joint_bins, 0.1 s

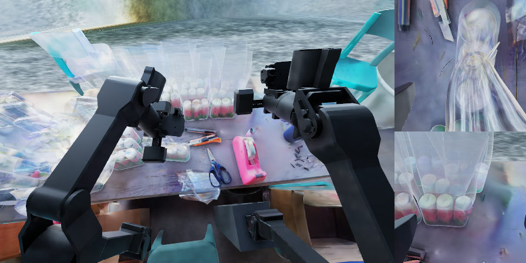R joints -1 70 75 -45 1 -1, 353 -208 291, 77 -3 -63, -2 -100 2, 86. L joints -18 95 90 -80 6 79, 293 88 177, 5 -13 -99, -99 13 -6, 86. Camera 81 4 635, 44 -5 -89, -10 -99 0

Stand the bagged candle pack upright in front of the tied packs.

128 128 128 128 128 128 255 126 129 129 126 128 132 255
